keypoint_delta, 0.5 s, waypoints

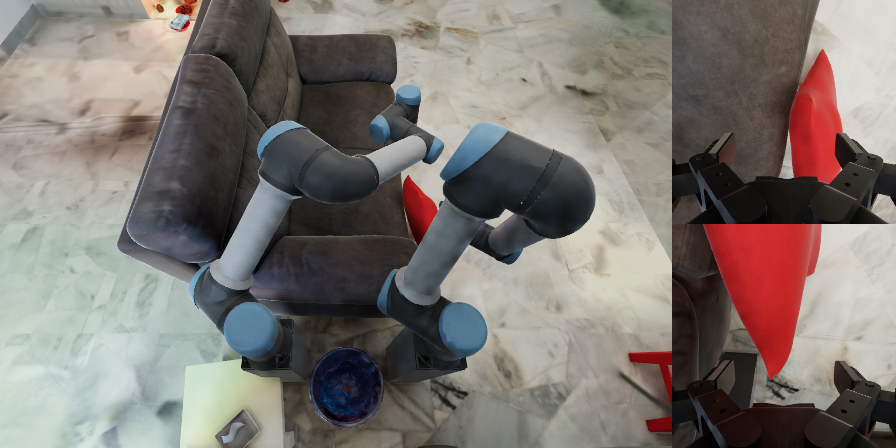R 414 1058 504, 9 99 -14, 99 -8 11, 85. L 248 957 809, 10 99 -4, 98 -9 19, 85. Camera 1612, 0 87 48, 100 0 0

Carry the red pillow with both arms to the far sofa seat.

R500500500 L543563503499499508504499489
